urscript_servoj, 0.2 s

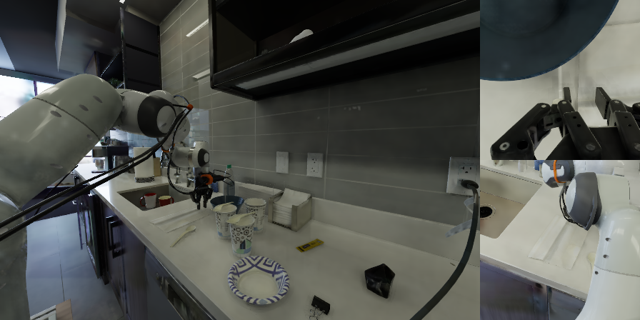R joints 13 40 19 -86 -14 123 -52, 624 331 23, -2 -1 -100, -100 2 2, 36. Camera 101 -433 364, 73 67 -10, 68 -73 0
servoj([0.2277, 0.7008, 0.3285, -1.4972, -0.2527, 2.1416, -0.9157])
rq_move(151)

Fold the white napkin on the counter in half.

servoj([0.2248, 0.7043, 0.3268, -1.5263, -0.2610, 2.1927, -0.9103])
rq_move(150)
